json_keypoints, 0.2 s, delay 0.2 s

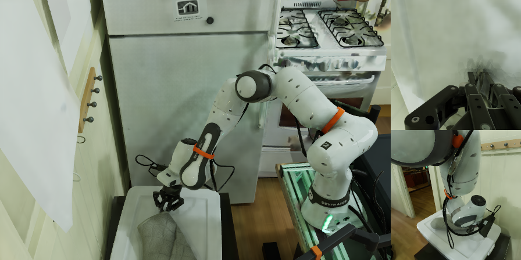R 568 -176 153, 35 28 -89, -94 10 -34, 18. Camera 508 821 1460, -6 -76 -65, -100 8 0
{"arm": {"points": [525.9, -209.7, 260.0, 585.7, -177.8, 159.1, 550.5, -174.2, 146.4]}}

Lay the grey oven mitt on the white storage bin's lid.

{"arm": {"points": [523.7, -212.6, 267.1, 586.1, -181.9, 167.1, 547.3, -177.9, 152.7]}}
